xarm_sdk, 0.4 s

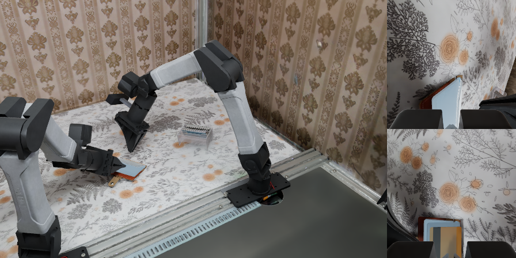R 311 -22 54, 7 54 -84, 57 -72 -41, 7. L 264 28 35, 47 -61 -64, 40 -49 77, 0. Camera -630 252 762, 74 -39 -55, -47 -88 0
right.set_servo_cartesian([311.3, -21.8, 54.0, -154.3, -20.9, 28.7])
right.set_gripper_position(79)
left.set_servo_cartesian([264.2, 28.0, 35.2, 129.5, 0.6, 38.2])
left.set_gripper_position(0)

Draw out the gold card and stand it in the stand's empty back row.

right.set_servo_cartesian([308.9, -26.9, 35.2, -153.3, -18.6, 28.9])
right.set_gripper_position(88)
left.set_servo_cartesian([272.0, 18.1, 40.9, 127.0, 0.1, 37.7])
